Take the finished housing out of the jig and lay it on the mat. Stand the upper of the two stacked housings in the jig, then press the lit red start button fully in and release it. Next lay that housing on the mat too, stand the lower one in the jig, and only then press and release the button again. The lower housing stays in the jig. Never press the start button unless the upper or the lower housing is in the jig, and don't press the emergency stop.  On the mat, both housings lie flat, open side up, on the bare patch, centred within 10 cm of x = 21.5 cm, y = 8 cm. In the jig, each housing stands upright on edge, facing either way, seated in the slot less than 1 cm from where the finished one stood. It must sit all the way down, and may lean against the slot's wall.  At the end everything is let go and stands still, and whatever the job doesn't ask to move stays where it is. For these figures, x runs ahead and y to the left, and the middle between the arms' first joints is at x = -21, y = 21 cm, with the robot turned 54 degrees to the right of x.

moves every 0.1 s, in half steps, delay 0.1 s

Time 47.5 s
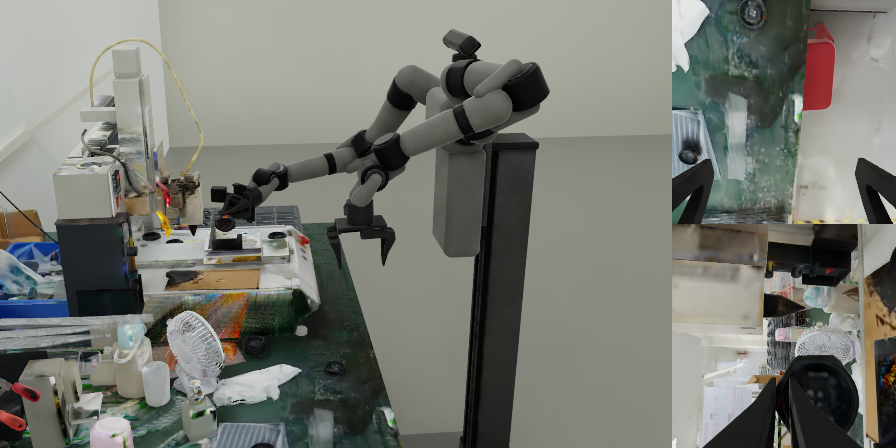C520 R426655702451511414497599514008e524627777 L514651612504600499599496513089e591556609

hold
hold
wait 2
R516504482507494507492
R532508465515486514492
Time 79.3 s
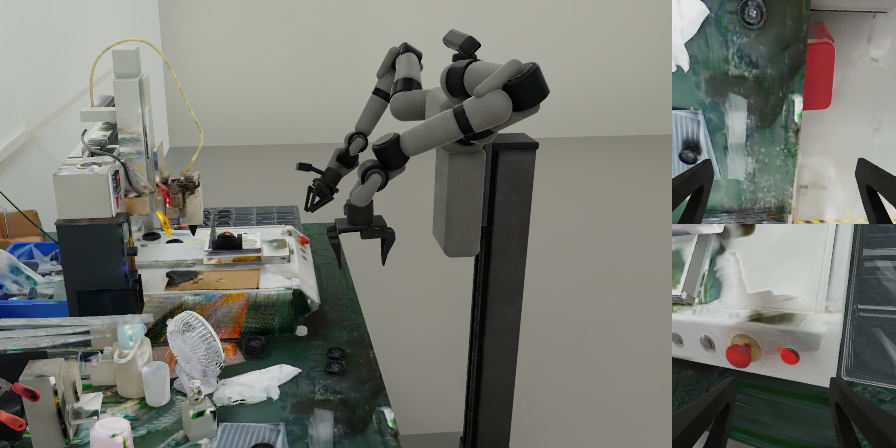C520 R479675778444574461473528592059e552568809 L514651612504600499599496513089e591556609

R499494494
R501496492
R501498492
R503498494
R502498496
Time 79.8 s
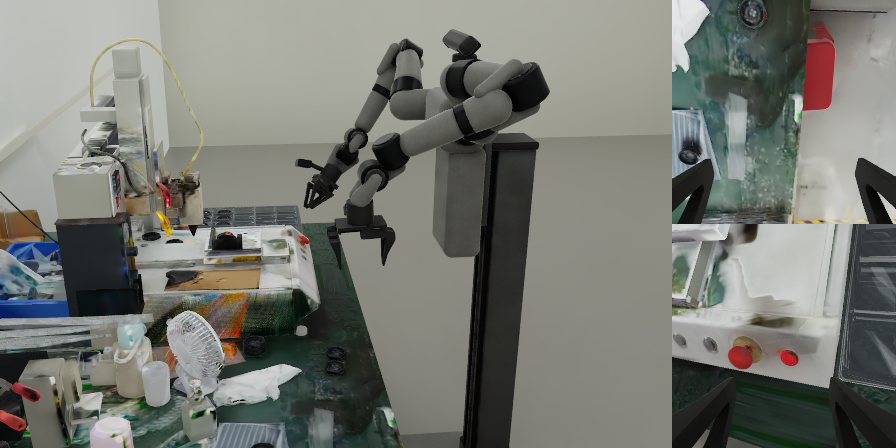C520 R479675778444573461473528592059e552567809 L514651612504600499599496513089e591556609

R500498496
hold
hold
hold
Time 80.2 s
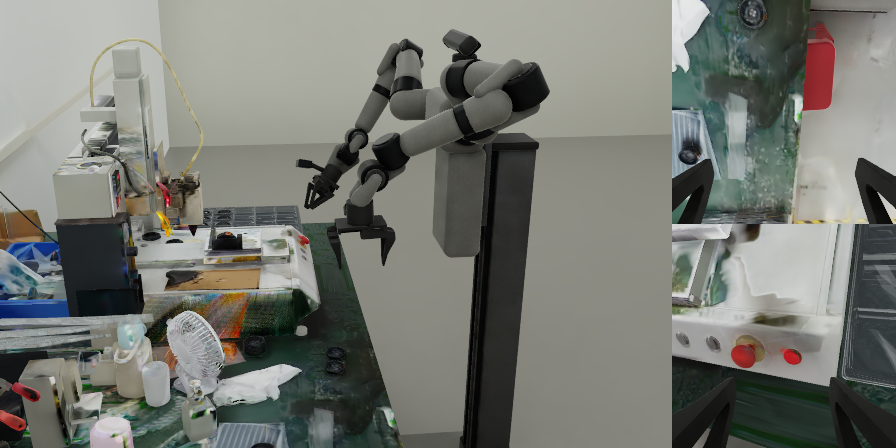C520 R479675778445573461473529592059e552567809 L514651612504600499599496513089e591556609

hold
hold
hold
hold
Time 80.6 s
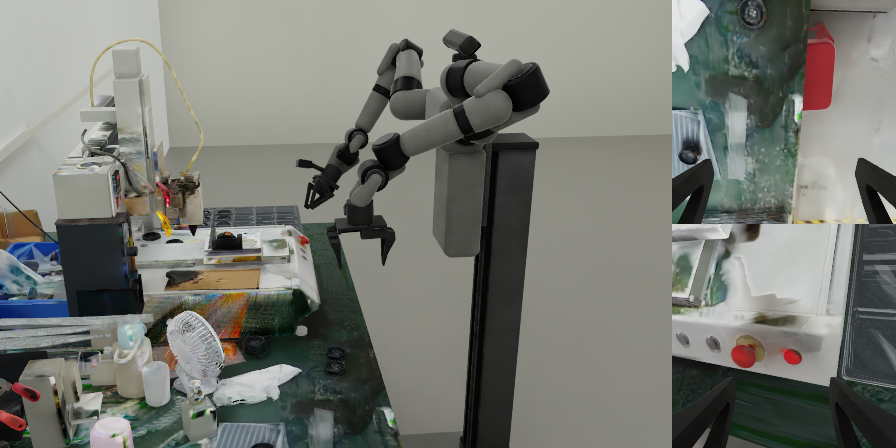C520 R479675778445573461473529592059e552567809 L514651612504600499599496513089e591556609

hold
hold
hold
hold
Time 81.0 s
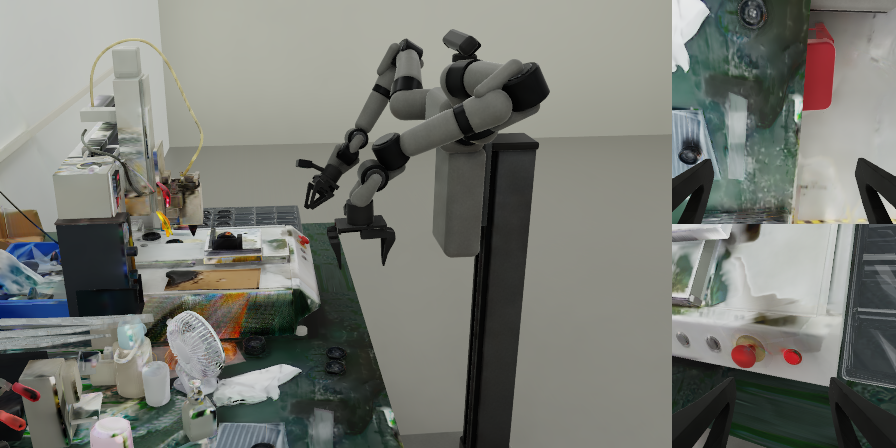C520 R479675778445573460473529592059e552567809 L514651612504600499599496513089e591556609

hold
hold
hold
hold
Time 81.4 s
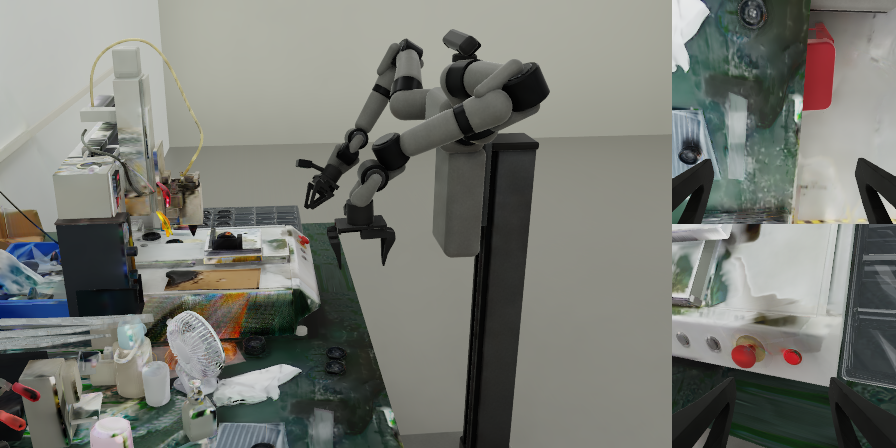C520 R479675778445573460473529592059e552567809 L514651612504600499599496513089e591556609

done
